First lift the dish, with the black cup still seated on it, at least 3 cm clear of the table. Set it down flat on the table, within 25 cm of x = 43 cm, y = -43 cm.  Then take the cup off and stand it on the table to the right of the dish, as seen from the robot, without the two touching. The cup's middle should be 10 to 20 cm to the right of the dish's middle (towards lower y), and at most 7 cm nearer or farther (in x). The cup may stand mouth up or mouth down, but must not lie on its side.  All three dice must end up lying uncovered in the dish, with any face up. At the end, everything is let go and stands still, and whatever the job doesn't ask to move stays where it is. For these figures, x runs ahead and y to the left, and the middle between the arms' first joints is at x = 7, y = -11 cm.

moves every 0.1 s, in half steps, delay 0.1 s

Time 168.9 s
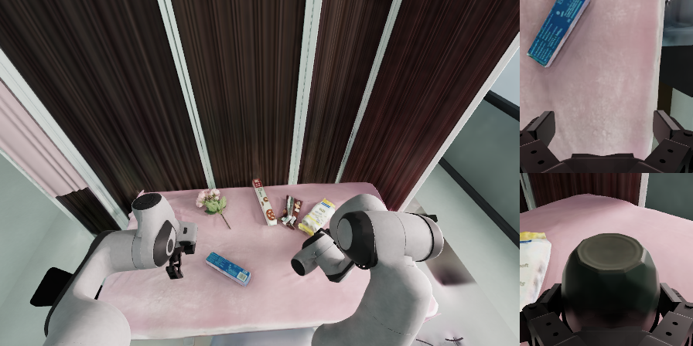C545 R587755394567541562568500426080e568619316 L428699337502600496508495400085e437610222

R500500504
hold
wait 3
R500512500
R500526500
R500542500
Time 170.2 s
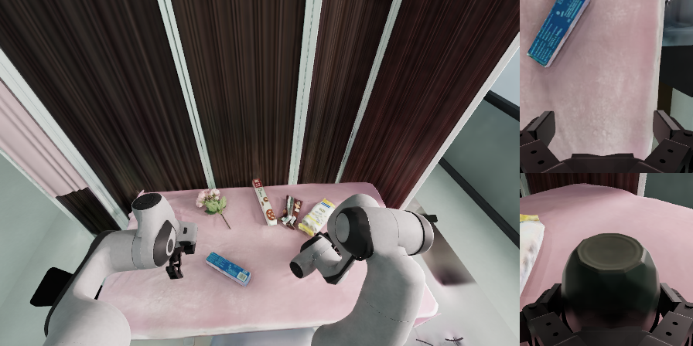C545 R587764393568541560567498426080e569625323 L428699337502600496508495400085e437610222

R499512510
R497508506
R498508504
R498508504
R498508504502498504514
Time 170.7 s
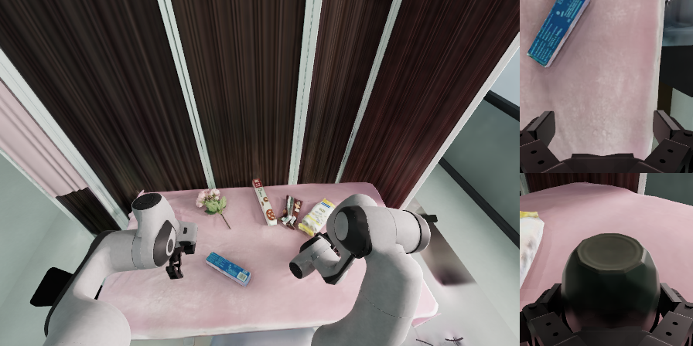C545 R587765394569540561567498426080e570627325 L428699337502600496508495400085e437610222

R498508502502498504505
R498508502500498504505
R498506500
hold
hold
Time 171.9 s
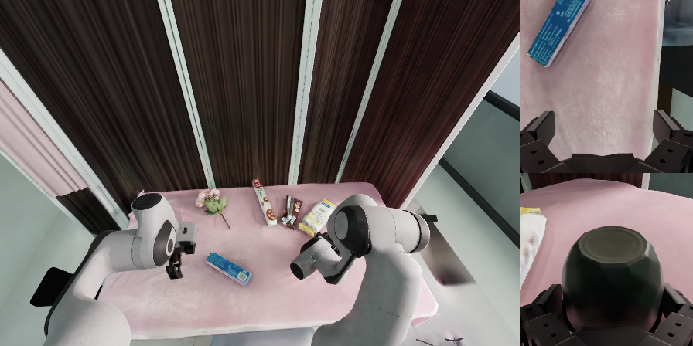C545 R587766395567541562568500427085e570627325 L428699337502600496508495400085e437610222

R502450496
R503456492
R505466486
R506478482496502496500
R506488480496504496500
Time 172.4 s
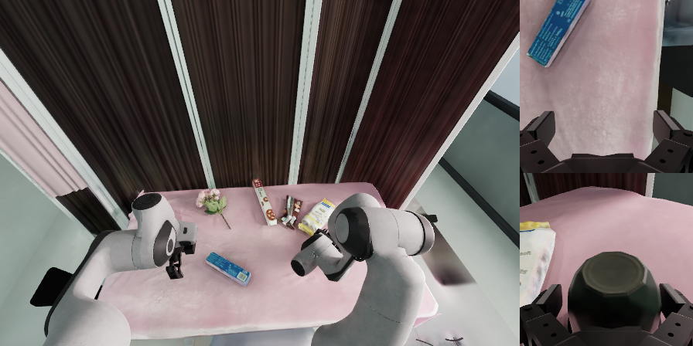C545 R586761397566541564569503427085e569624322 L428699337502600496508495400085e437610222

R506492480496504496460
R506492482496504496460
R503490486496502496460
R501490490498502496460
R500492496500500498460
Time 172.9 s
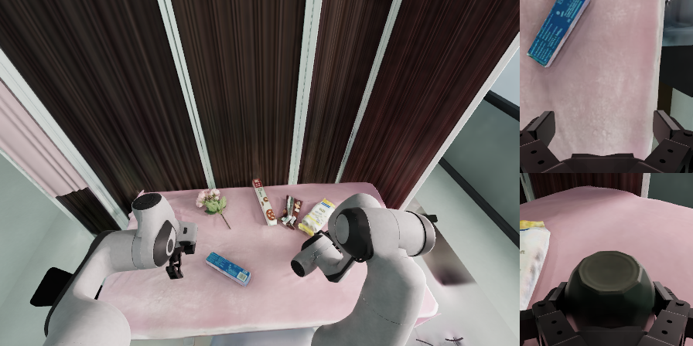C545 R587761395567541562568501426070e569623321 L428699337502600496508495400085e437610222

R500494498500500498460
R502496500500500498460
hold
hold
hold
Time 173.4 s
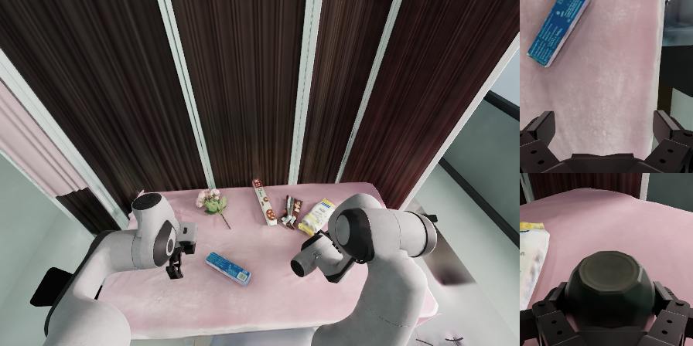C545 R587760394567541562568500426070e569622320 L428699337502600496508495400085e437610222

hold
R500494502
R500488502
R500472502
R500458500
R498446500
R496442498
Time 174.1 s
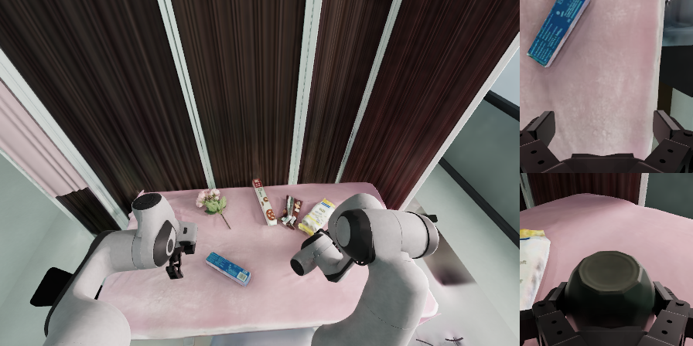C545 R588756395568539562567499426070e568621318 L428699337502600496508495400085e437610222

R496456498
R496474496
R496490496
R496500496
R496504498
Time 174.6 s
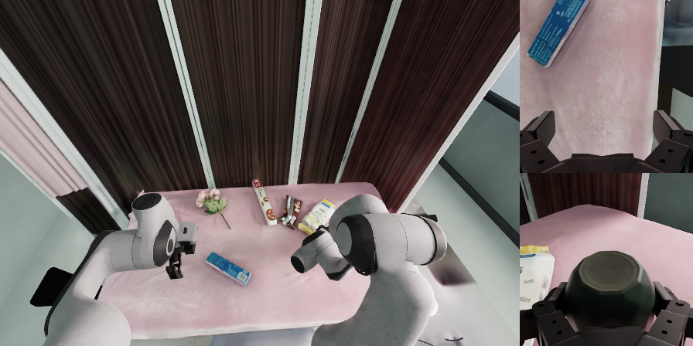C545 R588749395568538562567499426070e566616313 L428699337502600496508495400085e437610222

R496504498
hold
hold
hold
hold
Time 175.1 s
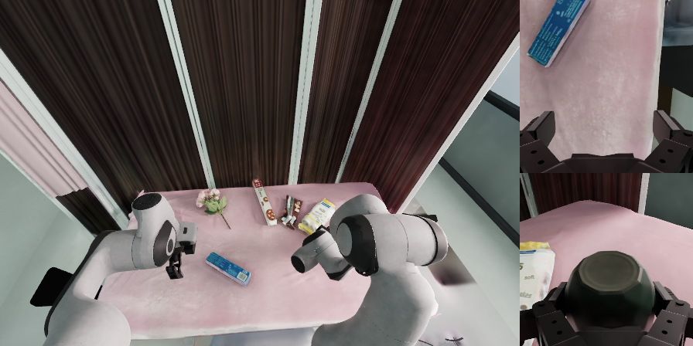C545 R587750394567540562568500426070e566616312 L428699337502600496508495400085e437610222

hold
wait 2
R524502502
R546500506
R572502508
R587502516
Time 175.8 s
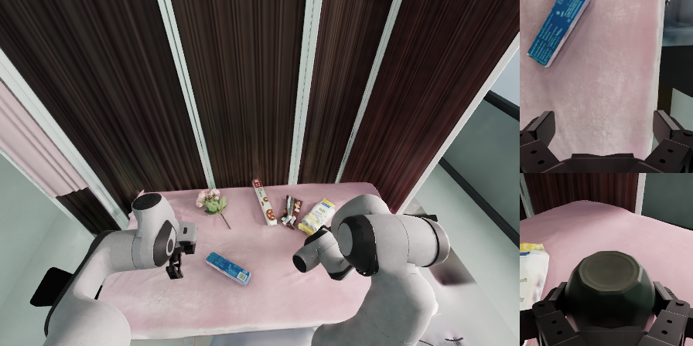C545 R590750394568541561567499426070e567616311 L428699337502600496508495400085e437610222

R593504518
R592510522
R590516524
R586522526504496502490
R580540527504496504490
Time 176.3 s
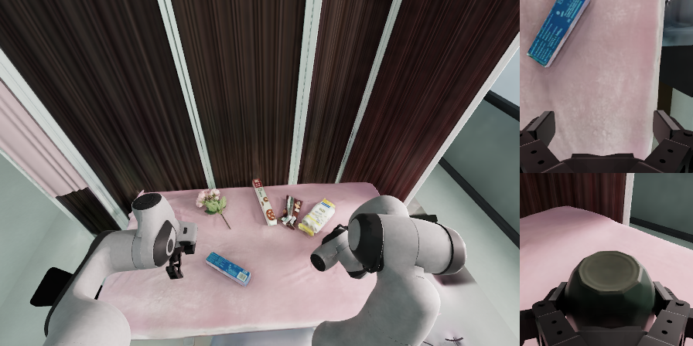C545 R609749394569540560567497425070e573616310 L428699337502600496508495400085e437610222

R578558529504496504490
R554560527504496504490
R536568527503498506490
R520572526503498506490
R508562527506496505490
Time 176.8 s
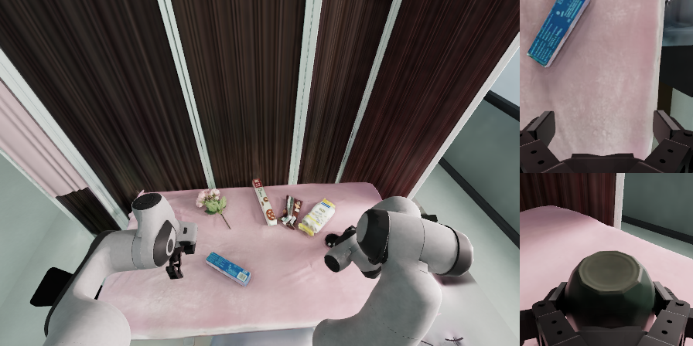C545 R621754395569541560566497425070e579619313 L428699337502600496508495400085e437610222

R504552524506496503490
R504538522506496503490
R502526522506496501490
R502518522508498501490
R502516520508498501490
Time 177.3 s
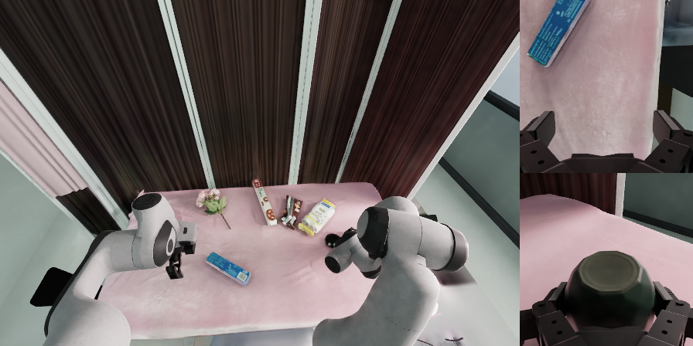C545 R622760395568543560567497426070e581623317 L428699337502600496508495400085e437610222

R502516520508498501490
R502516518506498501490
R501516516506498501515
R501512510504498500515
R499508506502498500515
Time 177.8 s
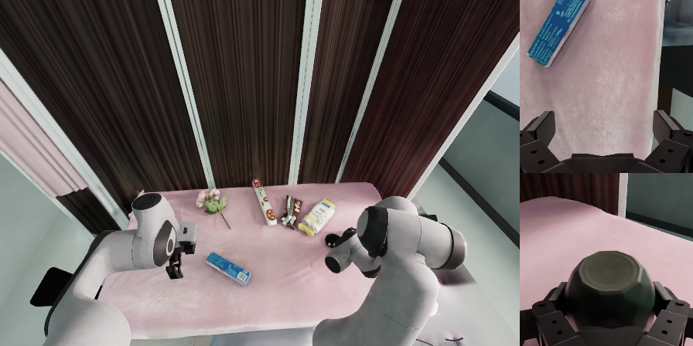C545 R622761397567541561567500426073e582624318 L428699337502600496508495400085e437610222

R500502502500500500509
hold
R498494500
R498494498
R498496498
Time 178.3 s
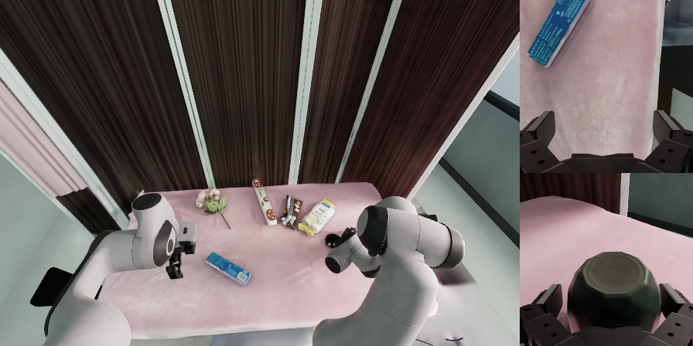C545 R622762398567541562568500426085e582625319 L428699337502600496508495400085e437610222

R498496498
R498496496
R500496496
R495480491
R487466487
R468438481489500511500
R446414475476500524500
R428394476467498533500
R418380479465498537500
R408382478465496537500
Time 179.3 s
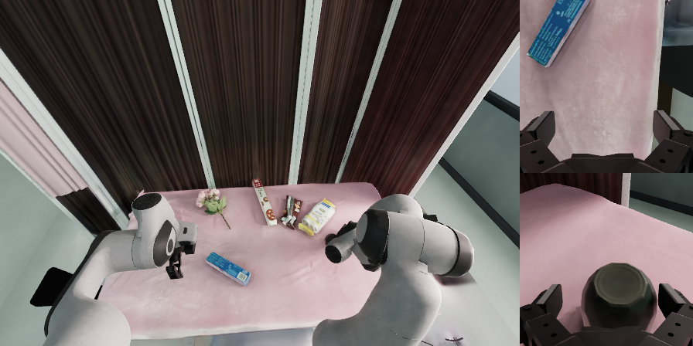C545 R615754397562556555566501425085e577618311 L428699337502600496508495400085e437610222

R404396475462496539500
R408420474465496535500
R432448474471494528500
R436460476474494524500
R448474475478494520500
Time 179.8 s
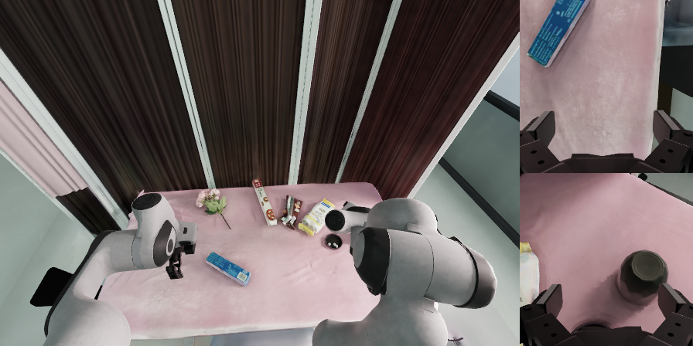C545 R599736397546578542566501425085e569608295 L428699337502600496508495400085e437610222

R450480477480494518500
R455484482485494515500
R461486483487494513500
R467488485489494511500
R471490485489494509500
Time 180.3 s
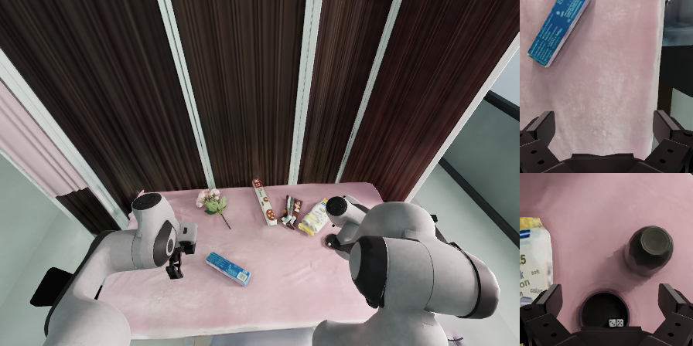C545 R591733395537587533566501425085e565606290 L428699337502600496508495400085e437610222

R475490486491494507500
R477490486491494507500
R479490484489496507500
R485492485492496503500
R489492485494496501500
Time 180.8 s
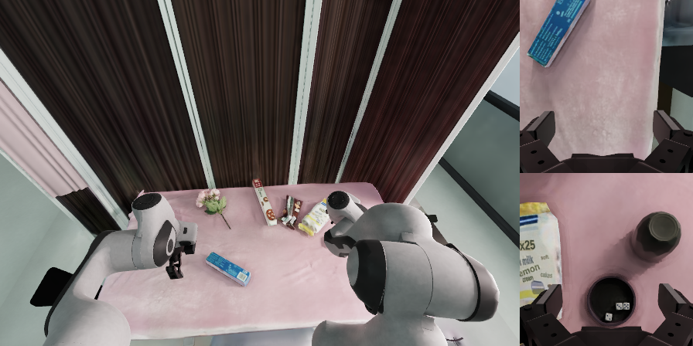C545 R587732395530591529567502425085e564605288 L428699337502600496508495400085e437610222

R493496487
R497496486
R499496488
R499496488
R499496490
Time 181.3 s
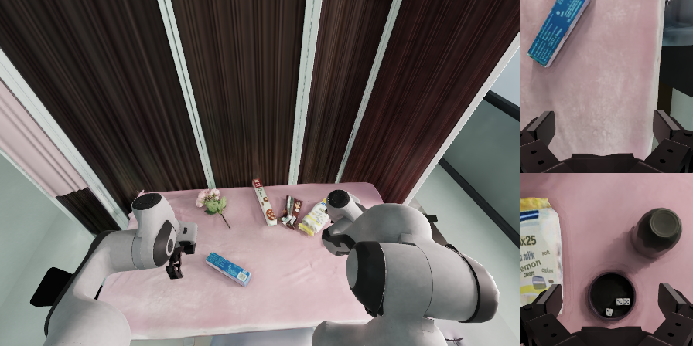C545 R586732394529591528567501426085e563605288 L428699337502600496508495400085e437610222

R499496492
R500498496
hold
R504500500
R504502502
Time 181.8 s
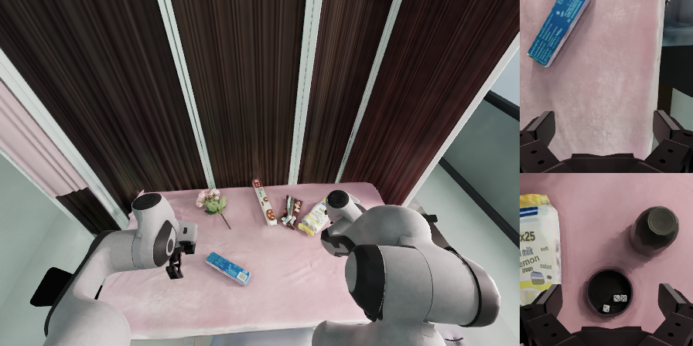C545 R586731393530591527568500427085e562605286 L428699337502600496508495400085e437610222

hold
hold
hold
hold
hold
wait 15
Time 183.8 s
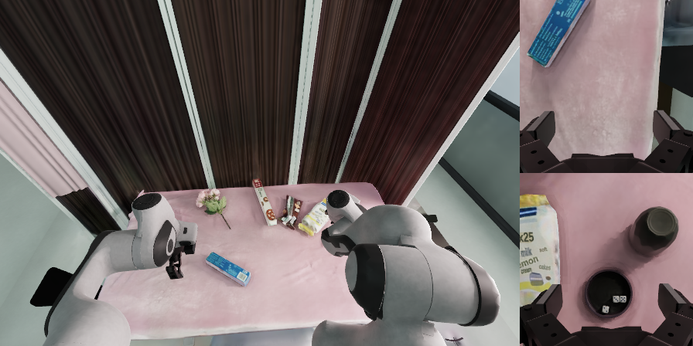C545 R586731393530592527568500427085e562605287 L428699337502600496508495400085e437610222

hold
hold
hold
hold
hold
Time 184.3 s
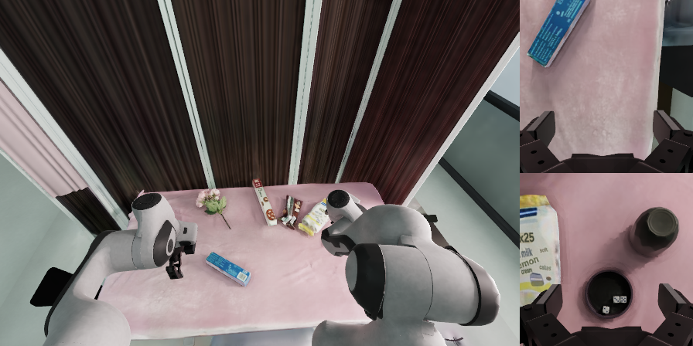C545 R586731393530592527568500427085e563605287 L428699337502600496508495400085e437610222

done
